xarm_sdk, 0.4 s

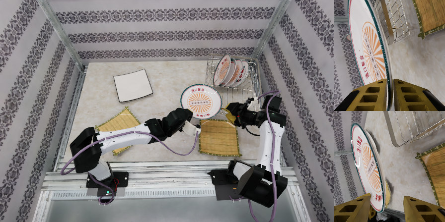R 247 -269 212, 56 63 -54, -36 -40 -84, 36. L 251 -99 194, 64 -58 -50, -38 33 -87, 4. Camera -160 5 952, 49 0 -87, -2 -100 -1
right.set_servo_cartesian([246.9, -269.2, 212.5, -122.4, 0.5, -41.6])
right.set_gripper_position(332)
left.set_servo_cartesian([251.4, -98.6, 193.6, -120.0, -0.4, -131.6])
left.set_gripper_position(41)

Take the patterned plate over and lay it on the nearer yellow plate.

right.set_servo_cartesian([262.0, -291.7, 234.4, -124.2, -5.7, -42.6])
right.set_gripper_position(204)
left.set_servo_cartesian([252.6, -100.0, 202.3, -118.4, -0.9, -131.1])
left.set_gripper_position(0)
